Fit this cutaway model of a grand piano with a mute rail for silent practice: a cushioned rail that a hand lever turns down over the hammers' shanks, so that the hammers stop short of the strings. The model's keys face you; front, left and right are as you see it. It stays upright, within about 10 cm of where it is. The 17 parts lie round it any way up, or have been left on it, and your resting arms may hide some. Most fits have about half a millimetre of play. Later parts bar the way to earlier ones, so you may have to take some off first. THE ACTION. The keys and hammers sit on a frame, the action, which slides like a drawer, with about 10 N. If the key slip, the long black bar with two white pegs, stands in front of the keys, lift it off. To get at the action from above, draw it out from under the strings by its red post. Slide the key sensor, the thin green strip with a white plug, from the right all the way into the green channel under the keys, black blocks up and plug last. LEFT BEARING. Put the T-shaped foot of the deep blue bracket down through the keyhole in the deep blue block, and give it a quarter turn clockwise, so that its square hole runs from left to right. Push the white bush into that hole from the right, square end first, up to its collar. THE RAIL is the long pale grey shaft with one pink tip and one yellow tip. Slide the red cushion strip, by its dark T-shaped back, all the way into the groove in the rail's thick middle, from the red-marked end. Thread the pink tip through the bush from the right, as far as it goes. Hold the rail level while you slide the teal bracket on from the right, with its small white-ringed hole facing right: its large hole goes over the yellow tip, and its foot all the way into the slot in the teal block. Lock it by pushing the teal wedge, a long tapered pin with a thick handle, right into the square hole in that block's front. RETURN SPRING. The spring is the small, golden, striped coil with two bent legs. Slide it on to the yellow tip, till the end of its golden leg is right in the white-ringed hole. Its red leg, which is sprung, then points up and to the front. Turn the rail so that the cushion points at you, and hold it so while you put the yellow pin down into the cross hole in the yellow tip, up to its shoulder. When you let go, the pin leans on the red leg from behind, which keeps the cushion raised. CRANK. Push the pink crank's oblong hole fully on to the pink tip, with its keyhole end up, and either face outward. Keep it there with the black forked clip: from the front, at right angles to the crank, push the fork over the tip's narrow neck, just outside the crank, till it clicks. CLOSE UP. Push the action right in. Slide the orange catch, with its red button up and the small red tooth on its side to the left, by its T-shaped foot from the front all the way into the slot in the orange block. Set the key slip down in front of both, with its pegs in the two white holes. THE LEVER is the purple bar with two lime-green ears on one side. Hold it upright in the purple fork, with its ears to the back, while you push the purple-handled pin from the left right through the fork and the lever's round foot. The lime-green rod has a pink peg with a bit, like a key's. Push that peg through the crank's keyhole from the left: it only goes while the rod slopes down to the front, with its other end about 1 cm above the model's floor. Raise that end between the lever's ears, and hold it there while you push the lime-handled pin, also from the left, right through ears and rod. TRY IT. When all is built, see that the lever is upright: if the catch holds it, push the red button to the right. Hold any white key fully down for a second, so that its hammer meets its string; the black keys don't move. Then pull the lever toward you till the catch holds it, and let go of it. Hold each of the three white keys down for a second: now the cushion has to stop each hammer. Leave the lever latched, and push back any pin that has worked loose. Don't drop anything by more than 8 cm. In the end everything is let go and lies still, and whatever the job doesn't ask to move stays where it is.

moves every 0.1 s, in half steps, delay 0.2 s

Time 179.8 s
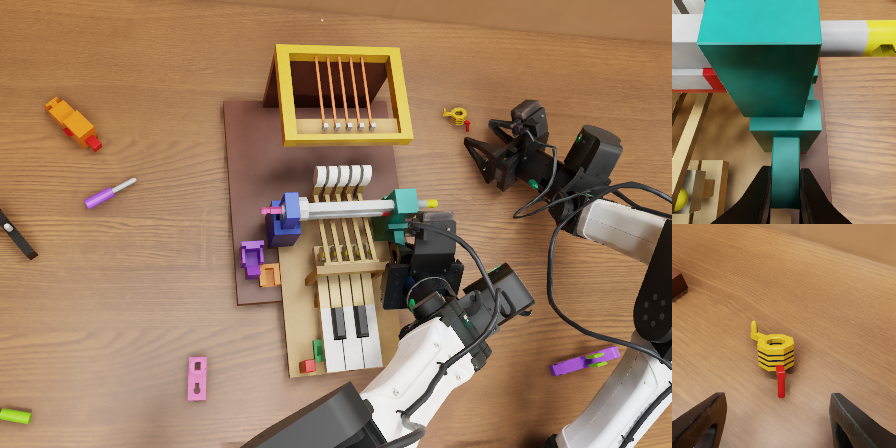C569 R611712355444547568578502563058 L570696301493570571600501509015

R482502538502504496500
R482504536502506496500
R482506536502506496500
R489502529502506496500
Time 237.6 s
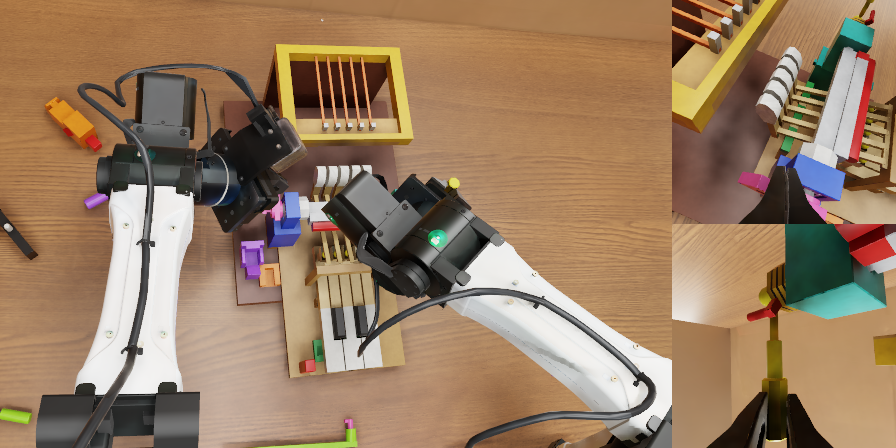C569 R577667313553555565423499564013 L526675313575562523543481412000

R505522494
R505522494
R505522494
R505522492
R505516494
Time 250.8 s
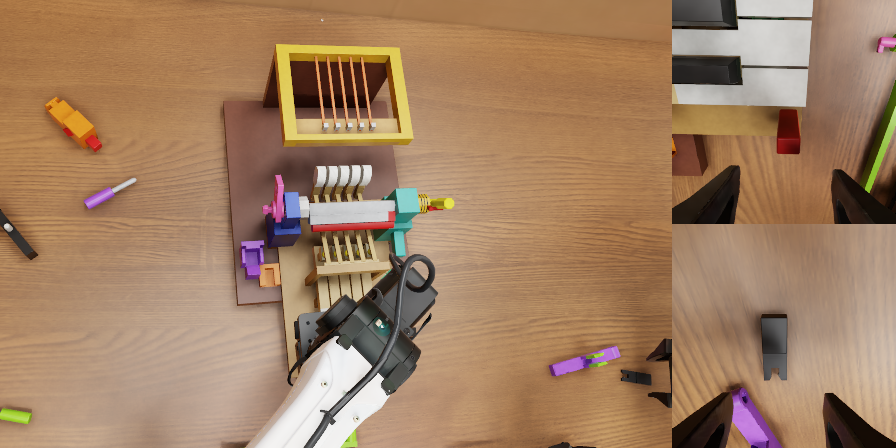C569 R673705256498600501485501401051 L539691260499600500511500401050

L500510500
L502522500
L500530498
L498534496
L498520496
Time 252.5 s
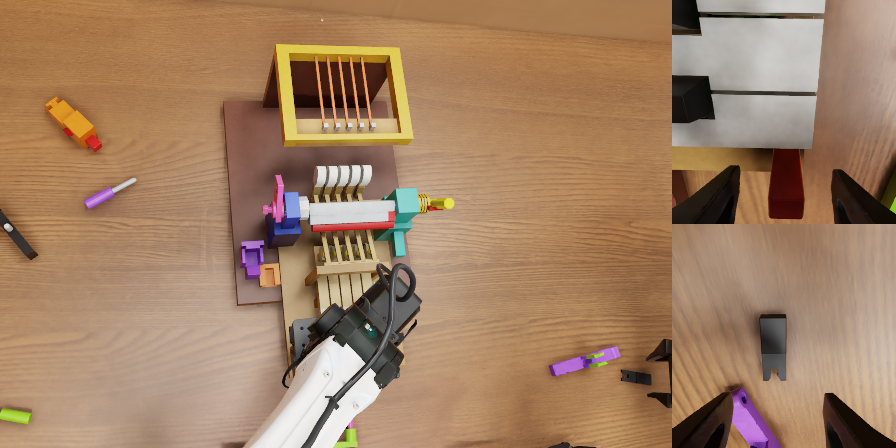C569 R673705256498600501485500401051 L539703260499600499511500401050

hold
L500498502500500500460
L500498502500500500460
L502498502500500500472
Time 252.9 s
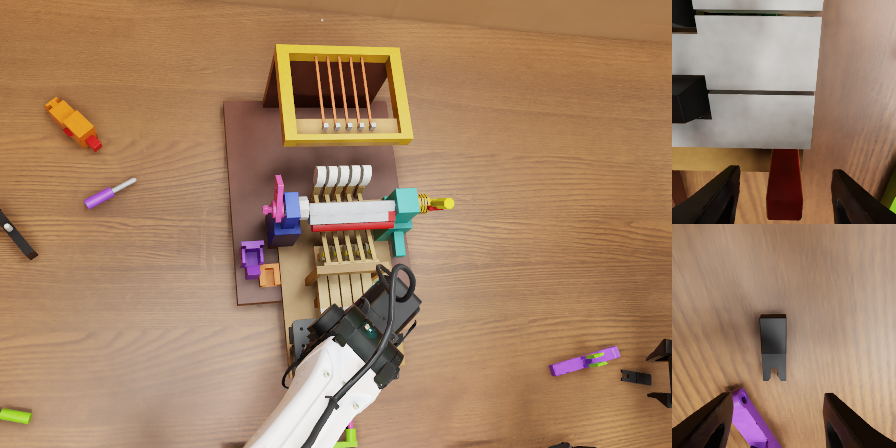C569 R673705256498600501485500401051 L539703259499600499511499401039

L502498500500500500484
L502498500500500500484
L502498502500500500484
L502498502
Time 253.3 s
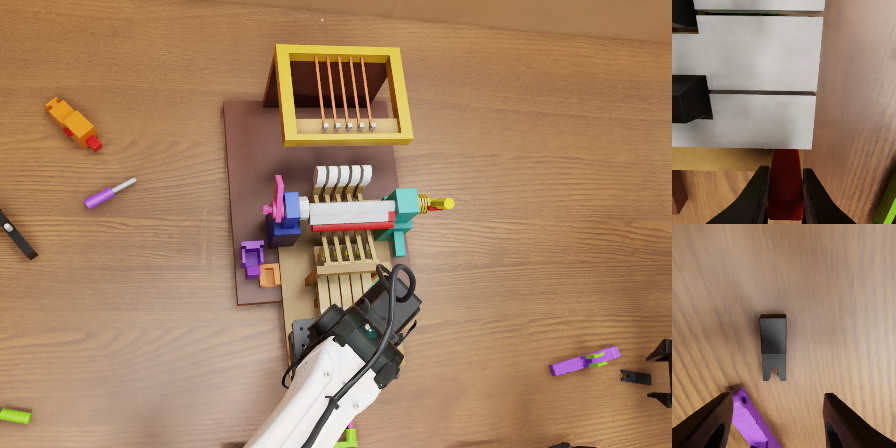C569 R673705256498600501485500401051 L539703259499600500511500401017

L502498500
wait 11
L500498522
L498498540
L496498556
L495498572504500496490
L493498584509500495490
L491498586509500495490
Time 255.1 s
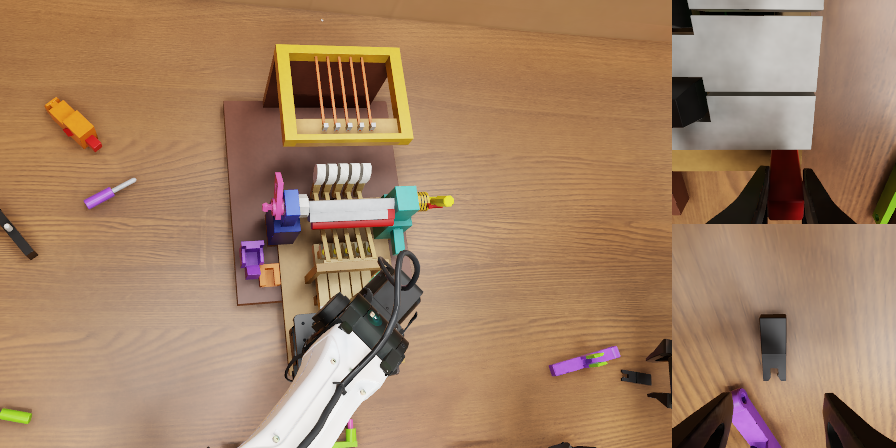C569 R673705256498600501485500401051 L538703262497600496510496401017

L491498588509500495490
L491498590509500495490
L491496590509500495490
L491496588509500495490
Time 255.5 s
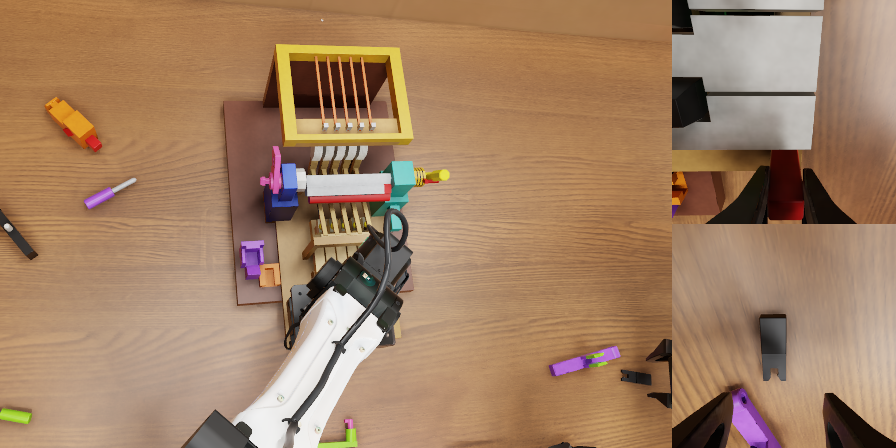C569 R673705256498600501485500401051 L538703270497600496510496401017

L491496588509500495490
L491496586509500495490
L495496570509500495490
L495496564509498495490
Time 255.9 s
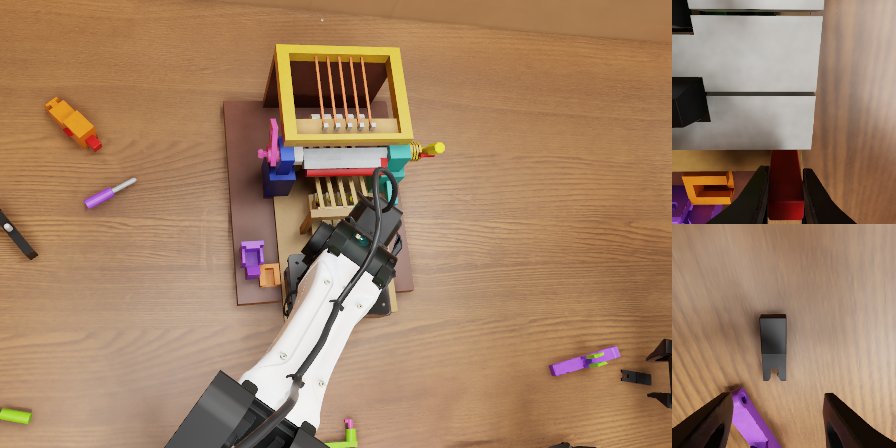C569 R673705256498600501485500401051 L537703280497600496510496401017

L496496562509498495490
L495496564509498495490
L494496558509498495490
L497496552509498495490
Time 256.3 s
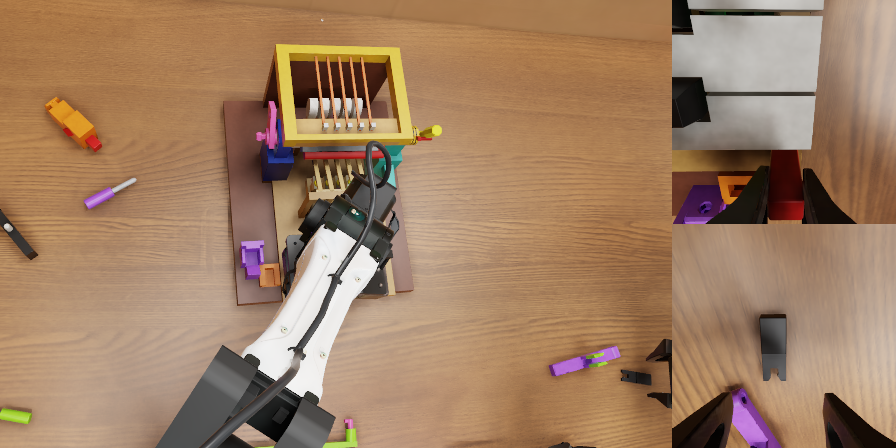C569 R673705256498600501485500401051 L536703285497600496510496401017

L497496550509498495490
L497496550509498495490
L497496548509498495490
L497496548509498495490
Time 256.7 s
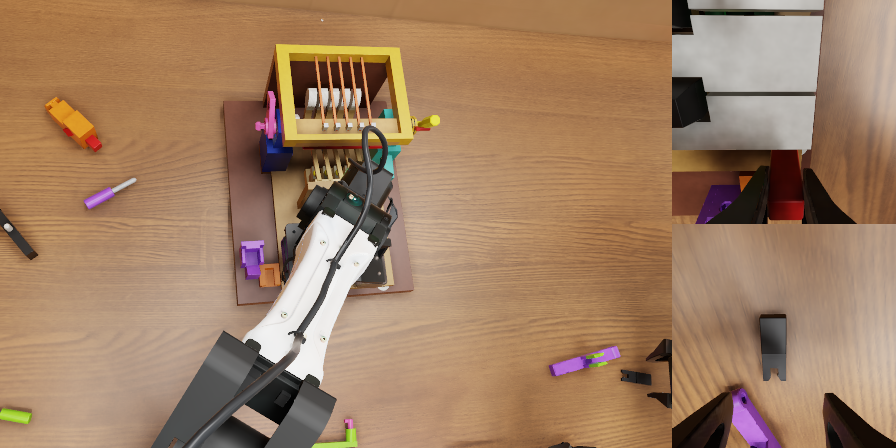C569 R673705256498600501485500401051 L536703289497600496510496401017

L497496548509498495490
L497496544509498495490
L498496538509498495490
L498496534509498495490
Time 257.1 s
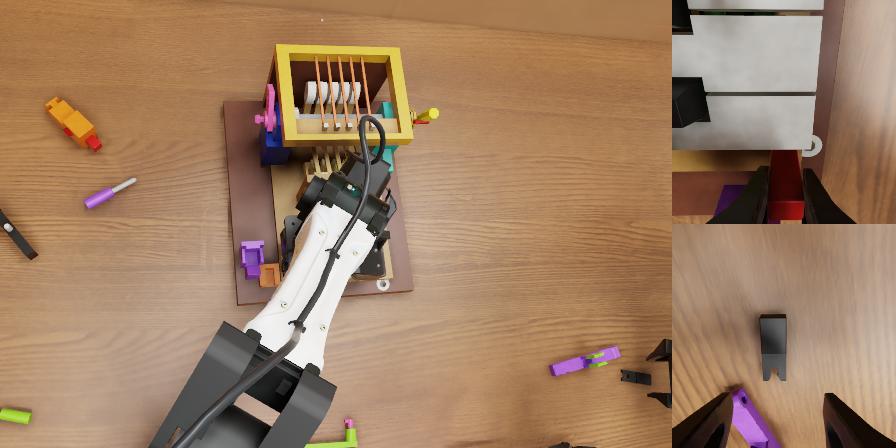C569 R673705256498600501485500401051 L535703291497600496510496401017

L498496534509498495490
L498496534509498495490
L498496534509498495490
L498496534509498495490
L498496534509498495490
L498496534509498495490
L498496534509498495490
L498496534509498495490
L498496534509498495490
L498496534509498495490
L499498528506498497533
L498498522506500497533
L495498512502500498523
L489502493
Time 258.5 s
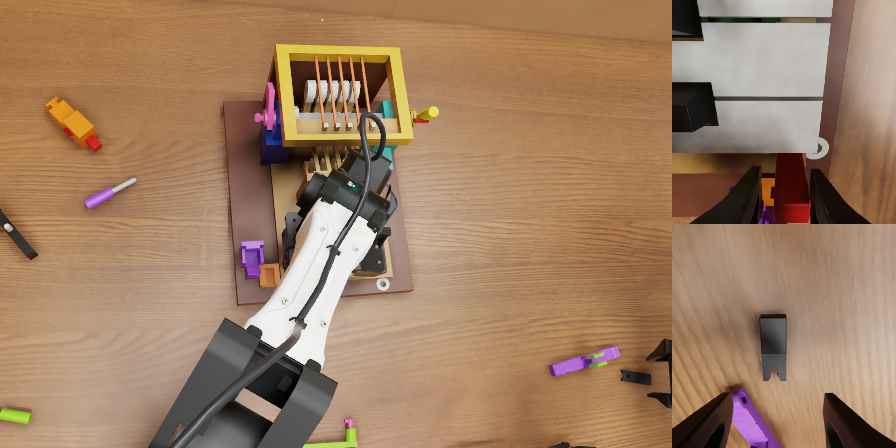C569 R673705256498600501485500401051 L536703293498600497510498401037

L489502487496500502500
L490502485
L489502489
L489502489
L489502489
L489502489
L489502489
L489502489
L491500491
L494496495
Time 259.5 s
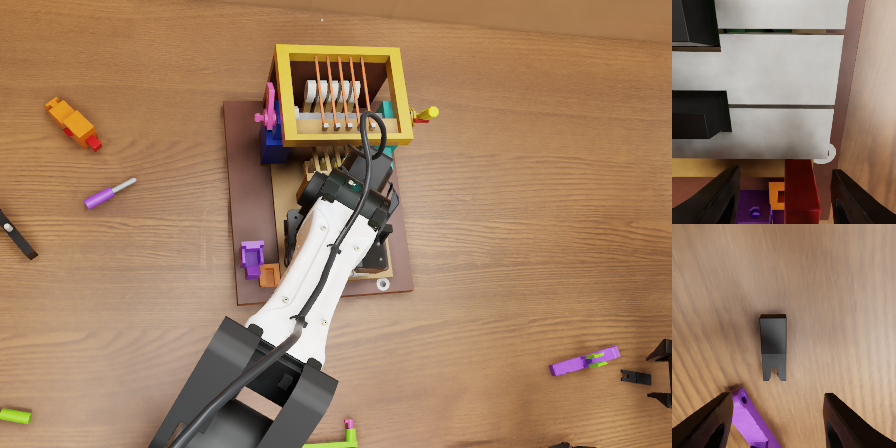C569 R673705256498600501485500401051 L536703293498600498510498401049

L498494498
L498494500
L500494502
hold
